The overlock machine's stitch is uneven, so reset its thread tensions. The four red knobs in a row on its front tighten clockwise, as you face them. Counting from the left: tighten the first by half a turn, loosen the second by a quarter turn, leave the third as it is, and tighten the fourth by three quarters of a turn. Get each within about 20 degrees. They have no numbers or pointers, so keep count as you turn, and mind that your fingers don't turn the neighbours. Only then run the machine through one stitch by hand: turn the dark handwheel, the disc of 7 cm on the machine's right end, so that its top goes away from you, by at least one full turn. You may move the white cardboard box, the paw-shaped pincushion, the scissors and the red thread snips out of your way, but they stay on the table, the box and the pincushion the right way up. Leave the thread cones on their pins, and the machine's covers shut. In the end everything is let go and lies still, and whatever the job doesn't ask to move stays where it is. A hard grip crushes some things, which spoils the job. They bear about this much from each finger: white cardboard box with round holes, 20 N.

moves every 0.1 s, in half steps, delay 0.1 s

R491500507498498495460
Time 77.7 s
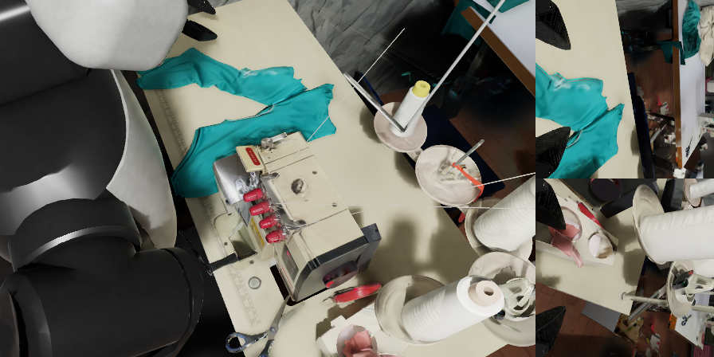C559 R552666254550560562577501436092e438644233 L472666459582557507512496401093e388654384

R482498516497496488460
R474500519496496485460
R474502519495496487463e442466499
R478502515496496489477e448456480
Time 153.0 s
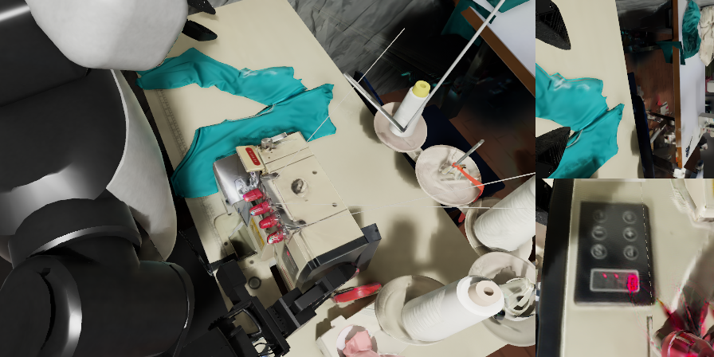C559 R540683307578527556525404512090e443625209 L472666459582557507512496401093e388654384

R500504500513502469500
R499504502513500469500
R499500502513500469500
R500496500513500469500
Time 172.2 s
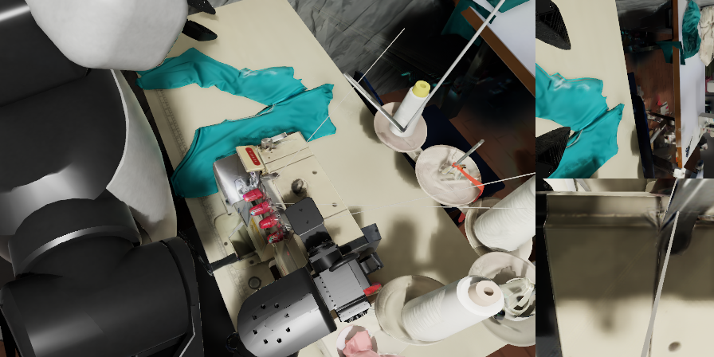C559 R537685306522592532586467538092e475639218 L472666459582557507512496401093e388654384

R487486484520496478500
R485490480520496478500
R485490474518498479500
R484490471516498478500
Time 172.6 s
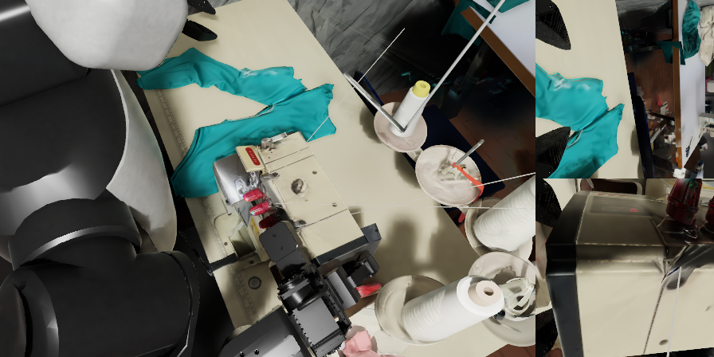C559 R536681304537579548575444535092e457629209 L472666459582557507512496401093e388654384

R485492474515498480500
R485496474511498485500
R489500476508500486500
R492502483506500492500e459480504
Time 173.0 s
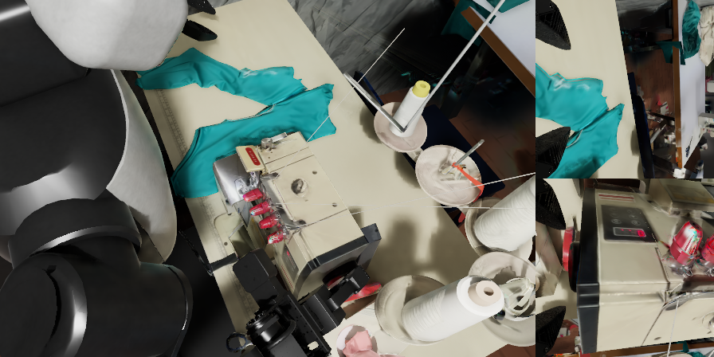C559 R535678302545569556566432530092e445619205 L472666459582557507512496401093e388654384

R492504483504500495500e465484505
R496498485506500492500
R492500483504500491500
R492500483503500493500
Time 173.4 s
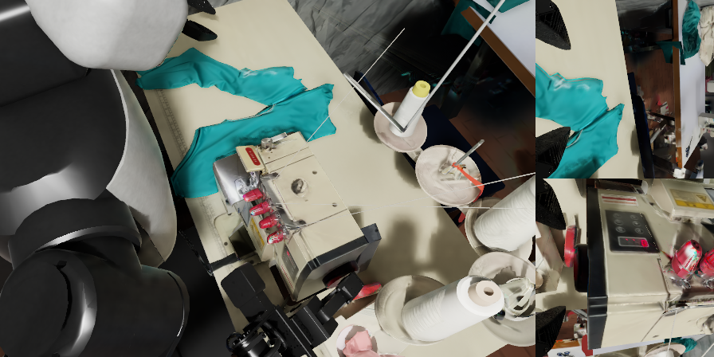C559 R533677299550563560561425528092e438614205 L472666459582557507512496401093e388654384

R493500486505500493500
R495500487504500495500
R494502489502500496500
R495500491502500496500
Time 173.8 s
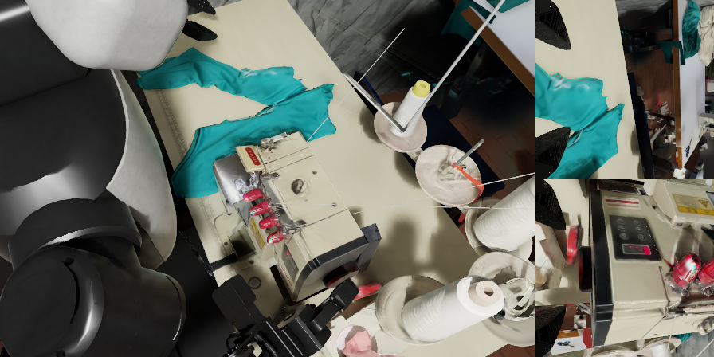C559 R532677298552559562557422526092e435611205 L472666459582557507512496401093e388654384

R495500491502500494500
R496500489502502494500
R496502489502502496500
R495500491504500495500
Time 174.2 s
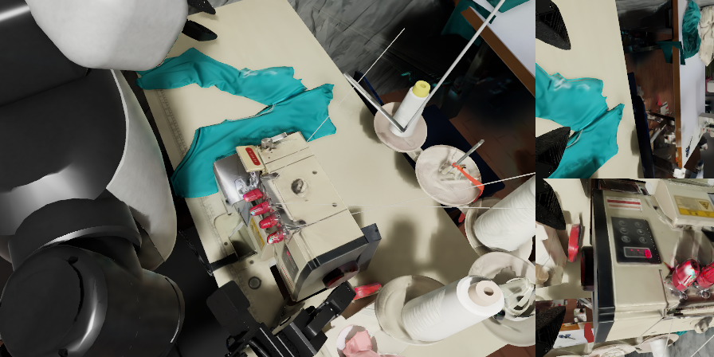C559 R531676297554555564554419524092e433609205 L472666459582557507512496401093e388654384

R495500491502500494500
R494502489502500496500
R495500491504500495500
R496500489502500494500
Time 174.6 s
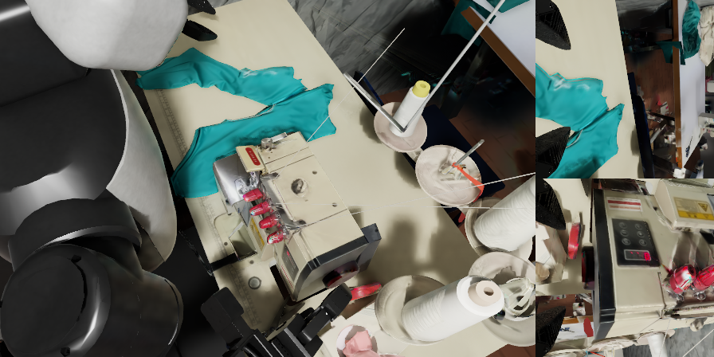C559 R531675296556551566550416522092e431607205 L472666459582557507512496401093e388654384

R496500489502500496500
R497500492
R498502495
hold
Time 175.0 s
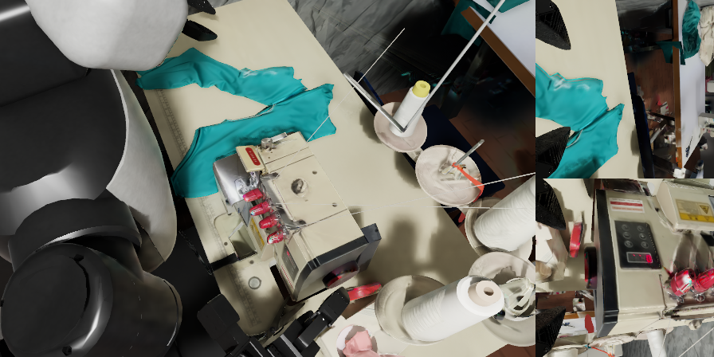C559 R530675295556549566549415522092e431606205 L472666459582557507512496401093e388654384

hold
hold
hold
hold
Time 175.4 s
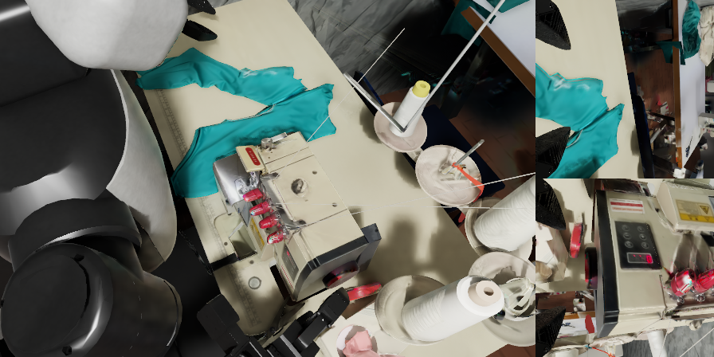C559 R530675294556549566549415521092e430606205 L472666459582557507512496401093e388654384

hold
hold
hold
hold
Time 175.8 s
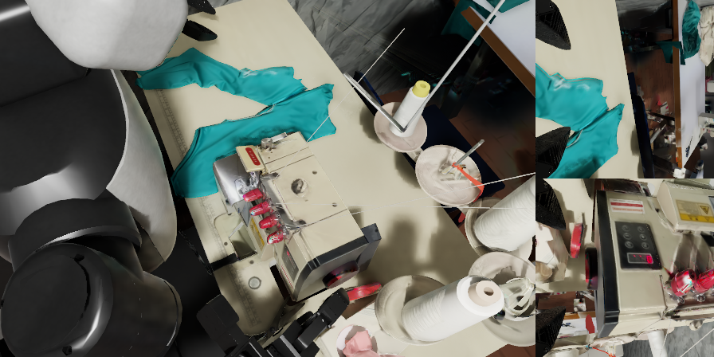C559 R530676294557549566549415521092e430606206 L472666459582557507512496401093e388654384

hold
hold
hold
hold
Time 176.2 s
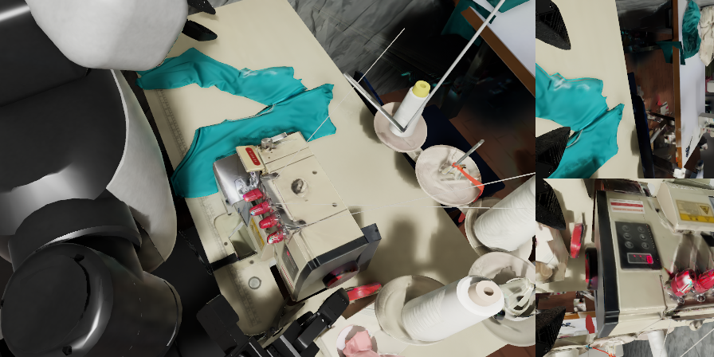C559 R530676294557549566549415521092e430606206 L472666459582557507512496401093e388654384

done
